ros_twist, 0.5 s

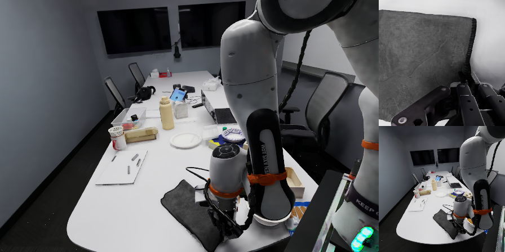R 305 195 18, 1 0 -100, -100 8 -1, 9. Camera 65 522 624, 68 -60 -43, -69 -72 -8

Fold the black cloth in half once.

twist: {linear: {x: -0.001, y: -0.001, z: 0.000}, angular: {x: 0.00, y: -0.01, z: 0.00}}
gripper: {position: 0.000}
